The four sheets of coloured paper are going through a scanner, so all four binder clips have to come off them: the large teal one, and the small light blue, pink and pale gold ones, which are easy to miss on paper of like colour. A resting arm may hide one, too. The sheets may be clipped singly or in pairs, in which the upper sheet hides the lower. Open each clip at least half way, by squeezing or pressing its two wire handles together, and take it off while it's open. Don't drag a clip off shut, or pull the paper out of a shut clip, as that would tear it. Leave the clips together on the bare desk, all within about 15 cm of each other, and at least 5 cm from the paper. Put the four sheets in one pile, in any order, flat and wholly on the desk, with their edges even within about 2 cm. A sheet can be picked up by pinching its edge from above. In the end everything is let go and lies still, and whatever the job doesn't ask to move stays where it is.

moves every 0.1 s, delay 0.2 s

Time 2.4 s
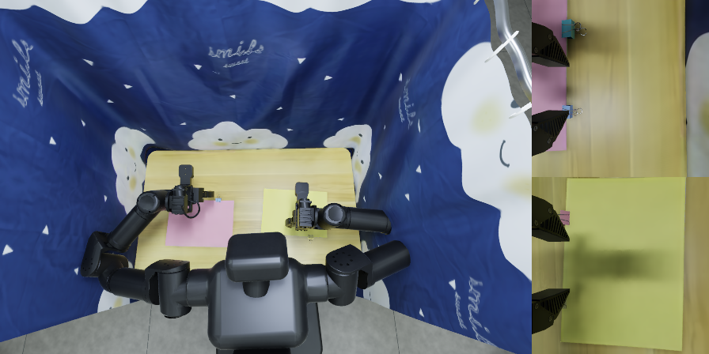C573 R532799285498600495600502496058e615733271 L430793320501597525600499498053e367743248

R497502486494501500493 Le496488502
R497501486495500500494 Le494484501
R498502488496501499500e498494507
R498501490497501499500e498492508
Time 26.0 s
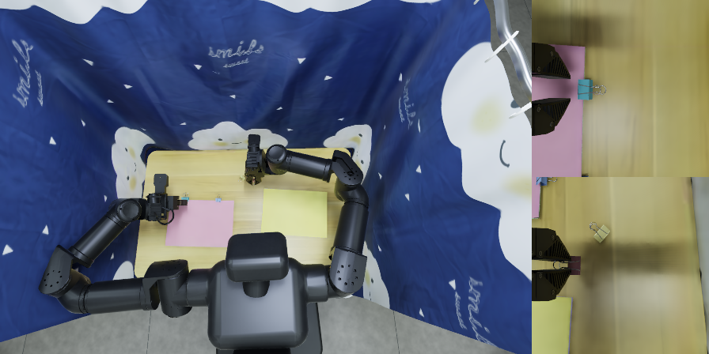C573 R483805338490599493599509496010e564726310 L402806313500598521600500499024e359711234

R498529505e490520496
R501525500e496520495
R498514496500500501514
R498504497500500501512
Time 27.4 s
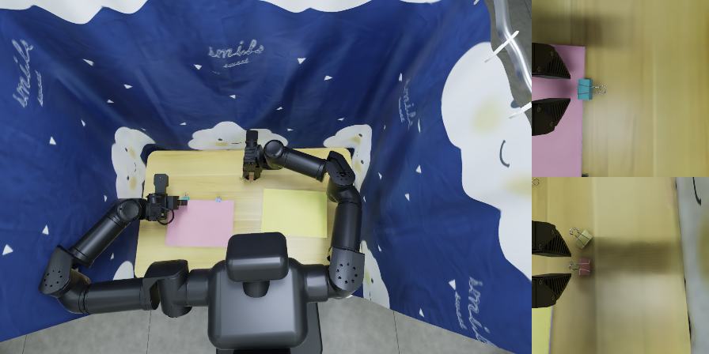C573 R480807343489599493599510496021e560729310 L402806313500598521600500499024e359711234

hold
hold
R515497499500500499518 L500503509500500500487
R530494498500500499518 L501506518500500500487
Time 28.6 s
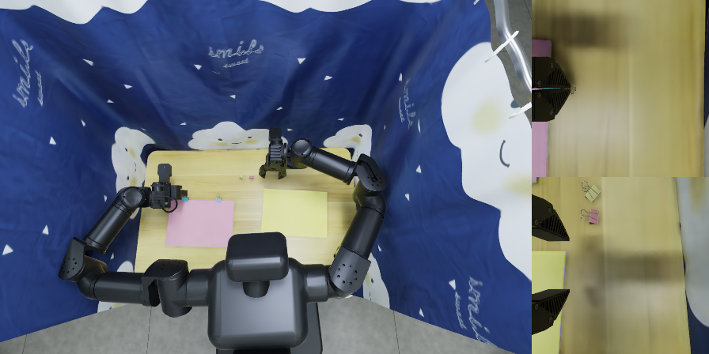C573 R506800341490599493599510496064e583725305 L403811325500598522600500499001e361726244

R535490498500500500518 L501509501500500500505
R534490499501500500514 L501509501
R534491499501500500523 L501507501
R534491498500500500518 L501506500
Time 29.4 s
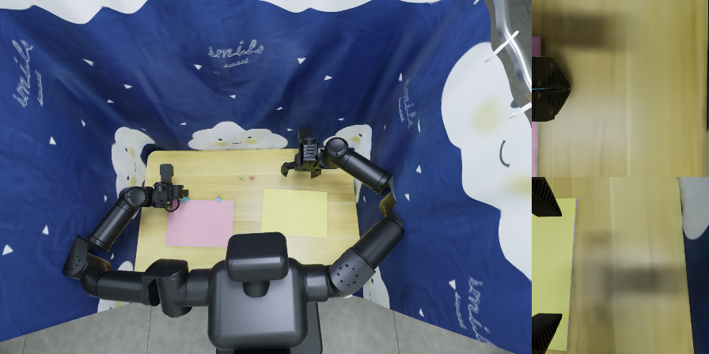C573 R533794338490599493599510495107e601719293 L403816327500598522600500499001e362729246

Re500492502 L500502516
Re500491502 L499493509
R501498501 L499484500
L499487499500500500528
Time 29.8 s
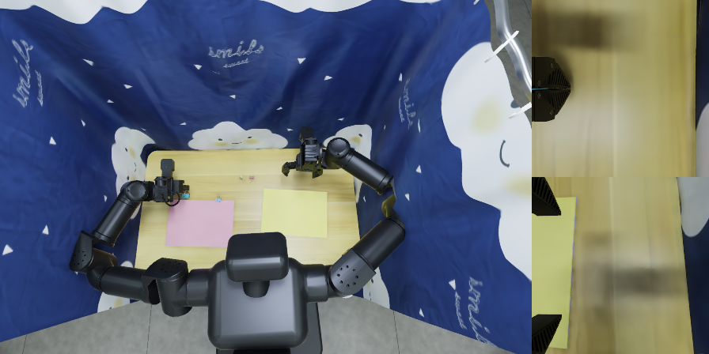C573 R533794339490599494599510495108e602718293 L403816332500598522600500499001e364733249

L500495501500501500528
L500499501500500500521
L501499501500500500508
hold
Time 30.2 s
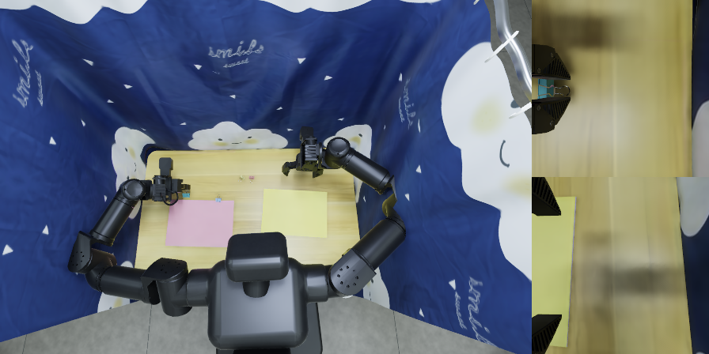C573 R534793339490599494599510496108e602717293 L402812332500598521600500499024e363732249

hold
hold
hold
L500505498
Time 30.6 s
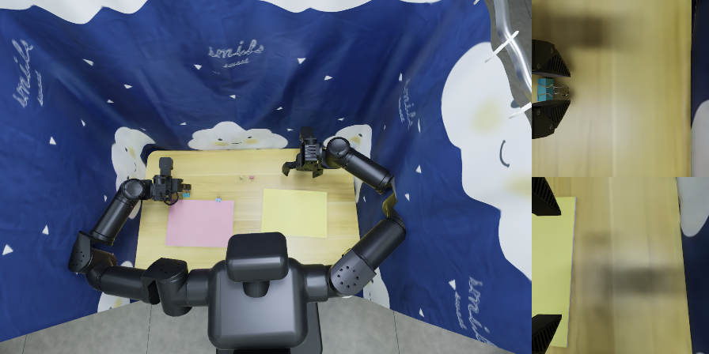C573 R534793339490599494599510496108e602717293 L403812332500598521600500499029e363732249

L500509496
L500511493
L499511493
L499507496500500500472
L500503498500500500472
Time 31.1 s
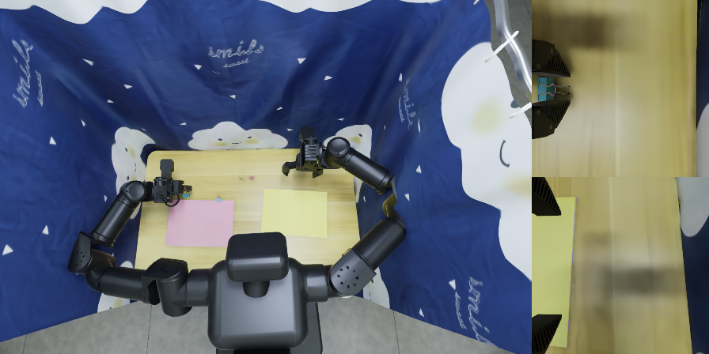C573 R533793339490599494599510496108e602717293 L403815331500598521600500499029e363732249

L500500499500500500481
L499500499500500500488
L499500499500500501488
L500500500500500501488
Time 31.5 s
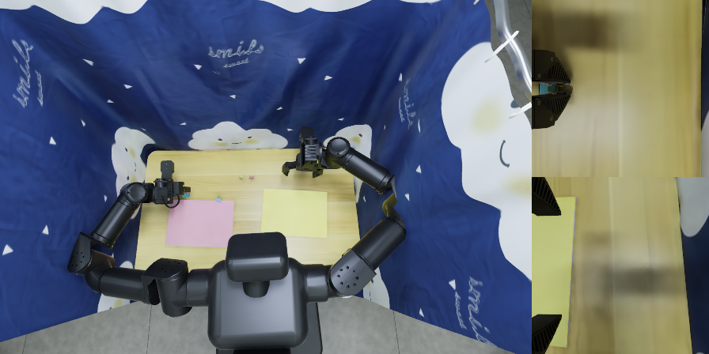C573 R534793339490599494599510496108e602717293 L403816330500598521600500499013e363732248

L501493500
L501488500
Re500493501 L498486501
Re500492501 L498488502
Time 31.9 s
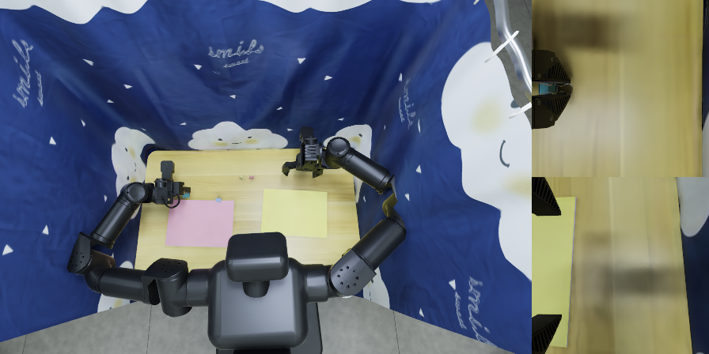C573 R534793339490599494599510496108e602717293 L403815329500598521600500499013e363731248

L499490502
L499491501
L499491501
L499491501
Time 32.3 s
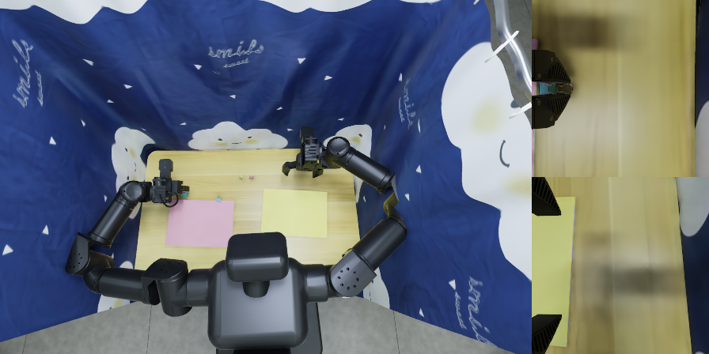C573 R534793339490599494599510495108e602715293 L403811329500598521600500499013e363730248

L499491501
L499494501
L499497502
hold
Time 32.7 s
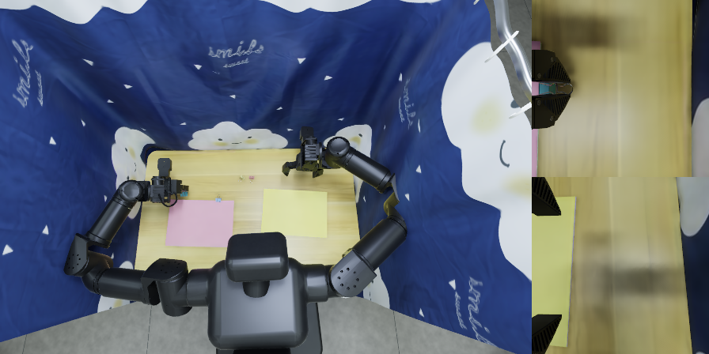C573 R534793339490599494599510495108e602715293 L403808329500598521600500499013e362729248

hold
hold
hold
hold
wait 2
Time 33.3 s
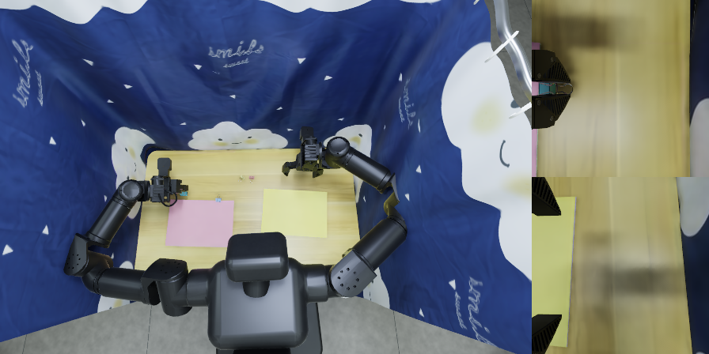C573 R534793339490599494599510495108e602715293 L403807330499598521600501499013e363730249

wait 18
L513500506
L527499513
L535499516
L520499510
L520499510
L526499514
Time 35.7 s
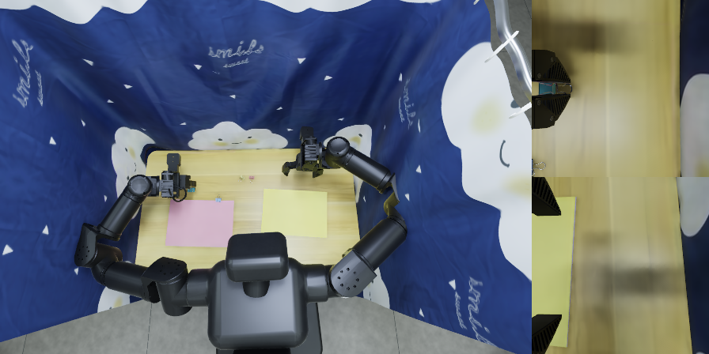C573 R534793339490599494599510495108e602715293 L412807334499598521600501499013e366736255

L535499516
L520499510
L520499510
L525499514
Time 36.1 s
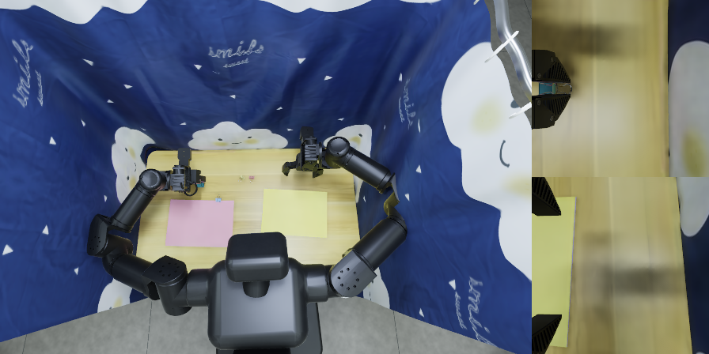C573 R534793339490599494599510495108e602715293 L423806340499598521600501499013e372741263

L535499515e515501524
L520500509e506493515
L518499510
L525499514
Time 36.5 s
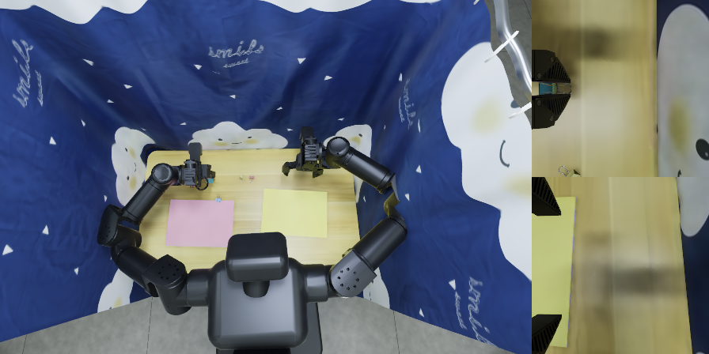C573 R534793339490599494599510495108e602715293 L433806345500598521600500499013e377743270

L534499515
L520500509e509492515
L519500510e508488516
L523499514
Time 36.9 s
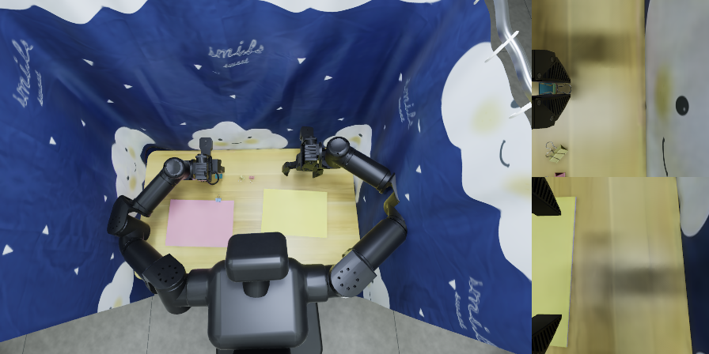C573 R534793339490599494599510495108e602715293 L444805350500598521600500499013e384743278

L533500515
L520501509
L512513507e508494509
L511526508e509497509
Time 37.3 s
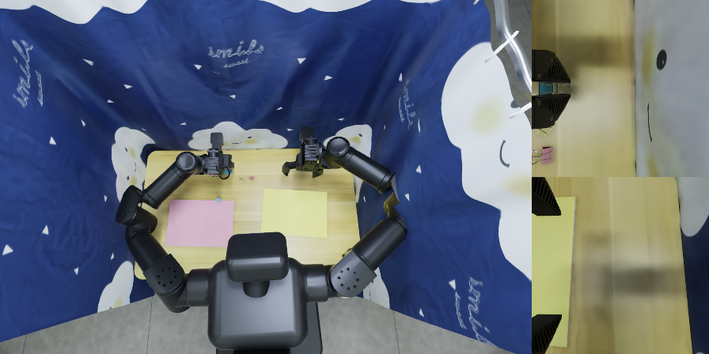C573 R534793339490599494599510495108e602715293 L454805355500598521600500499013e390741285

L507519504
L501516500
L499519500
L500515497499500500514
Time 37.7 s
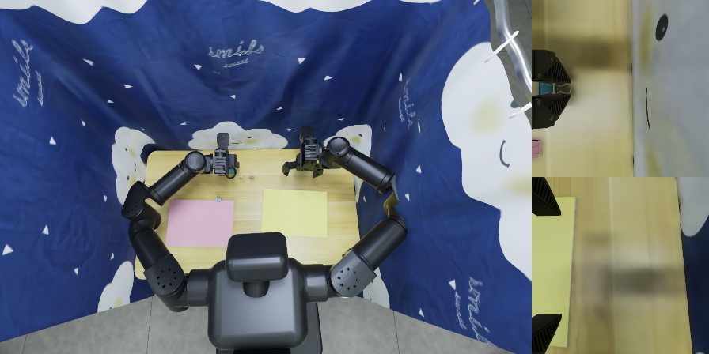C573 R534793339490599494599510495108e602715293 L458811358500598522600501499013e393741288

L500507497499500500510
L500502500500500500508
hold
hold
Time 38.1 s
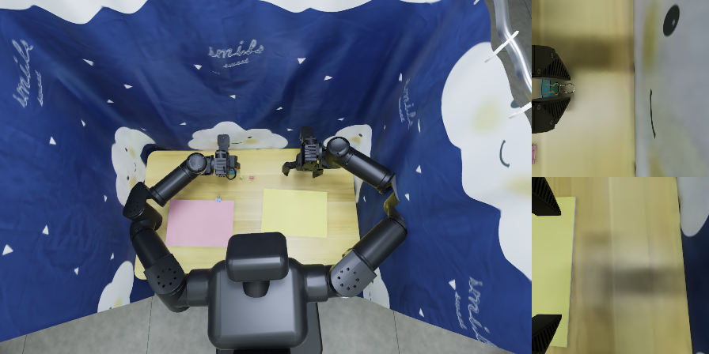C573 R534793339490599494599510495108e602715293 L458815357499598521600501499021e394742288

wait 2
L500481499
L500461499
L500468504e493482504
L500488504e496489502
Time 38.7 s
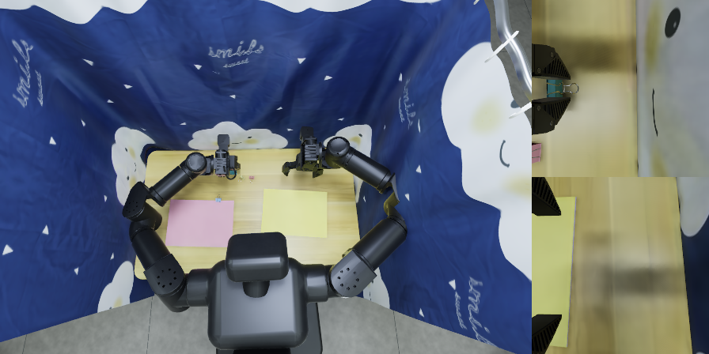C573 R534793339490599494599510495108e602715293 L458811356499598520600501499022e393741288

hold
hold
hold
hold
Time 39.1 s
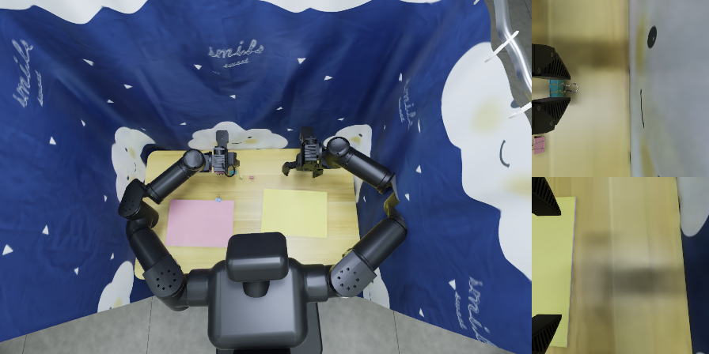C573 R534793339490599494599510495108e602715293 L458806357499598521600501499022e391737288

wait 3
L494500486
L489500471
L488501464
L495500476
L494500477e483490487
L491500470e478488482
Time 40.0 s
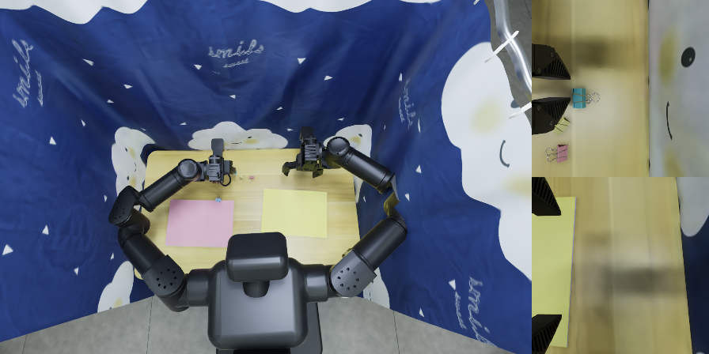C573 R534793339490599494599510495108e602715293 L454805347499598521600501499022e384737282

L487500465
L494500476
L493501476
L490501470500501500500
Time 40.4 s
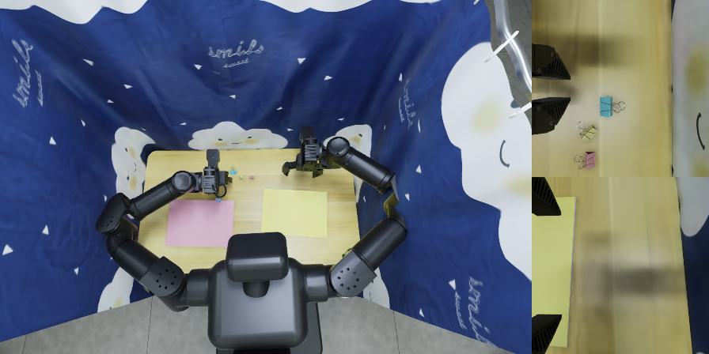C573 R534793339490599494599510495108e602715293 L450805336500598521600501499022e377734275

L488501467
L493500477
L495500481e490490487
L495500482e490490487
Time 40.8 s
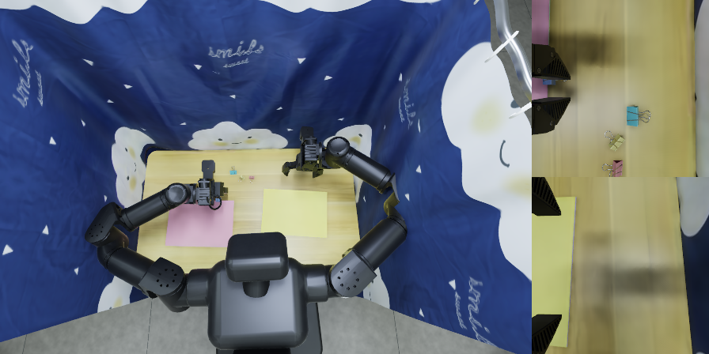C573 R534793339490599494599510495108e602715293 L446805325499598521600501499022e371733267

L494500483
L496499486
L497500488
L497501491
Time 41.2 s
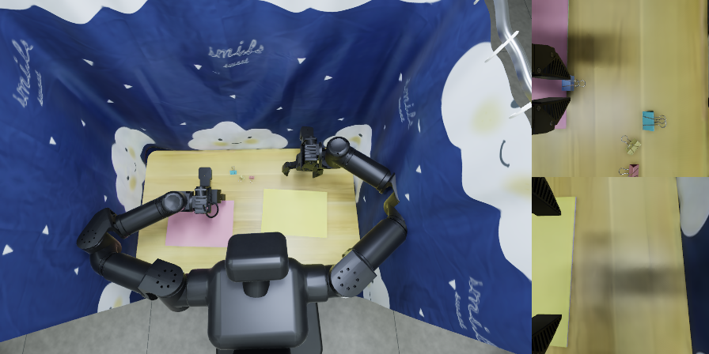C573 R534793339490599494599510495108e602715293 L443805318500598521600501499022e367730262

L498501492
L498501493
L498501493
L497501493
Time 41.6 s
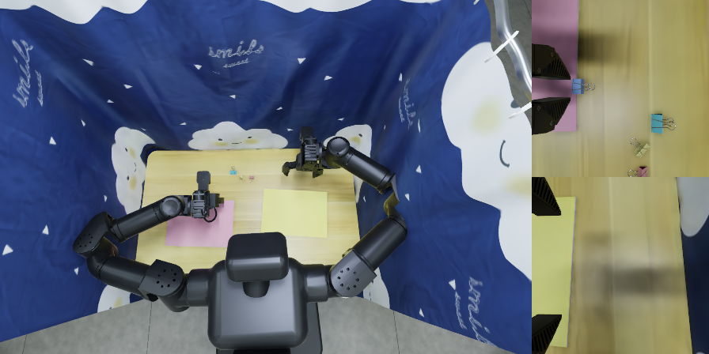C573 R534793339490599494599510495108e602715293 L442805315500598521600501498022e366729259

L498501495
L500501497
hold
hold
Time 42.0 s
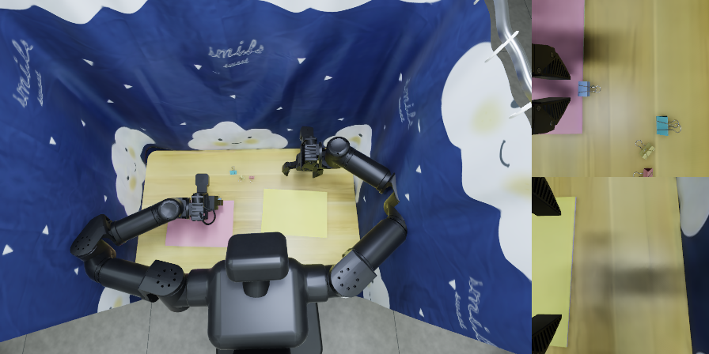C573 R534793339490599494599510495108e602715293 L441805312500598521600501498022e365728257

hold
hold
L500508513500500500488
L500515526500500500488
L499511520500500500491
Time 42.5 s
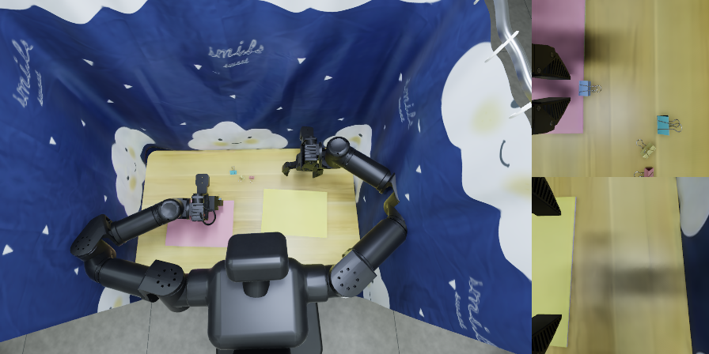C573 R534793339490599494599510495108e602715293 L441806313500598521600501498021e365728257

L498512516500499500493
L499516520500499500495
L500518514
L500516506
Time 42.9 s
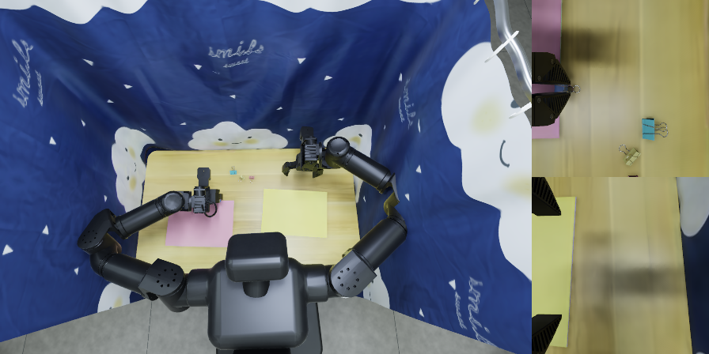C573 R534793339490599494599510495108e602715293 L441811322500598521600500499008e368731262

L500513501
L500510501
L499507505
L499504511
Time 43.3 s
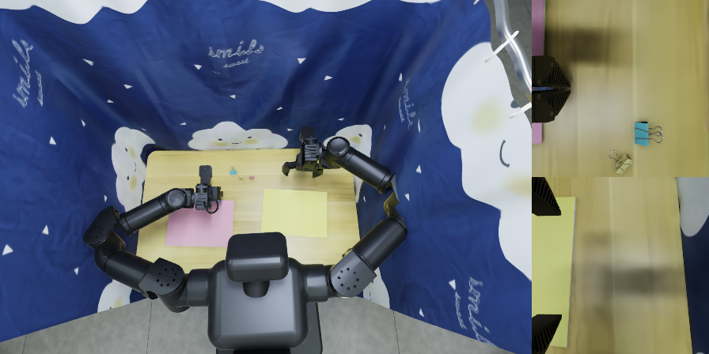C573 R534793339490599494599510495108e602715293 L441816325500598522600500499003e370733264

L499503514
L498503515
L498495507
L497487500
